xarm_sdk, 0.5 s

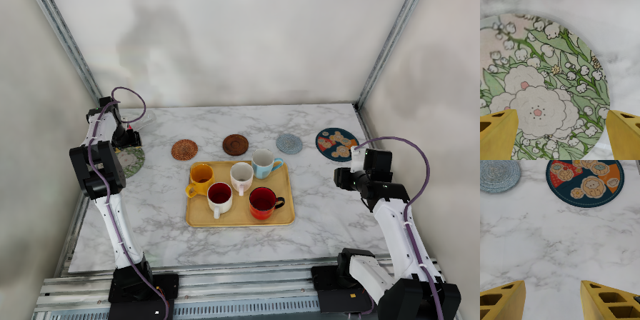R 277 -336 159, 68 -4 -73, -5 -100 1, 39. L 501 433 51, 24 6 -97, 24 -97 0, 61. Camera -166 36 897, 57 -4 -82, -5 -100 1
right.set_servo_cartesian([276.6, -336.5, 159.5, 179.3, -43.0, -2.3])
right.set_gripper_position(354)
left.set_servo_cartesian([501.1, 433.3, 51.1, -179.8, -14.3, 14.0])
left.set_gripper_position(557)

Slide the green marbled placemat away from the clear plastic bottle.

right.set_servo_cartesian([276.2, -331.1, 161.9, 180.0, -44.0, -1.7])
right.set_gripper_position(350)
left.set_servo_cartesian([501.1, 433.3, 51.1, -179.7, -14.3, 14.0])
left.set_gripper_position(549)
